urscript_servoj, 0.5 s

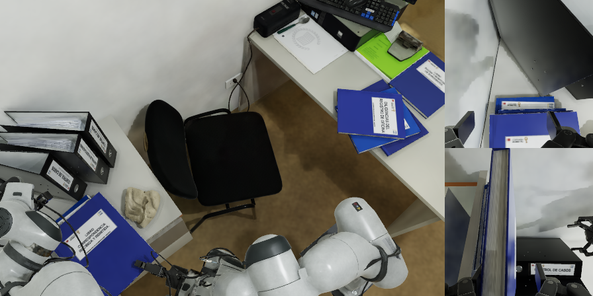R joints 77 51 -9 -117 -141 104 89, 396 278 44, 83 56 0, 1 -2 100, 64. L joints -5 15 16 -112 -11 150 12, 698 432 253, 41 4 -91, 10 -100 -1, 89. Camera 137 105 1358, 31 -23 -92, -60 -80 0
servoj([1.3496, 0.8909, -0.1546, -2.0452, -2.4530, 1.8145, 1.5451]) # right
rq_move(74) # right
servoj([-0.0873, 0.2692, 0.2831, -1.9557, -0.1925, 2.6161, 0.2170]) # left
rq_move(1) # left

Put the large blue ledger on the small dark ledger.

servoj([1.3433, 0.9310, -0.1545, -2.0014, -2.4521, 1.8209, 1.5231]) # right
rq_move(72) # right
